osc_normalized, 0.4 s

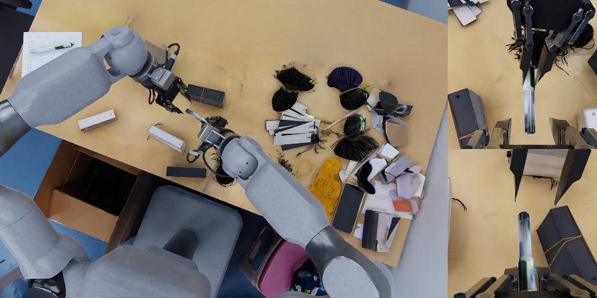R 495 55 137, 29 49 -82, 96 -19 23, 16. L 509 118 185, -8 -41 -91, -98 19 0, 39. Camera 337 -68 1137, 10 3 -99, 36 -93 0

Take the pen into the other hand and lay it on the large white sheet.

[-0.004, -0.009, -0.004, 0.000, 0.002, -0.004, 1.00, 0.000, 0.000, 0.000, 0.000, 0.000, 0.000, 0.09]
